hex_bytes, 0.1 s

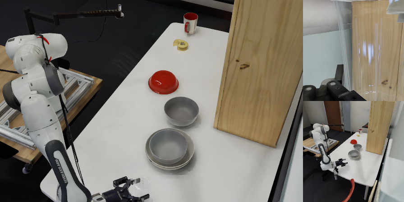R -30 1288 829, 89 6 45, -45 1 89, 75. Camera 1406, 0 70 71, 100 0 0

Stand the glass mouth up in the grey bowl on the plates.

800800800800800800980
